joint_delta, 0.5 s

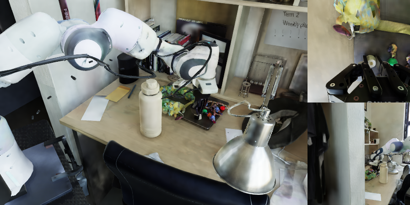R joints -9 60 -1 -64 1 124 61, 756 -133 33, 0 0 -100, 95 30 0, 25. Camera 124 -683 683, 46 67 -58, 82 -57 0

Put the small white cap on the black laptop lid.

R501497499496501502500517
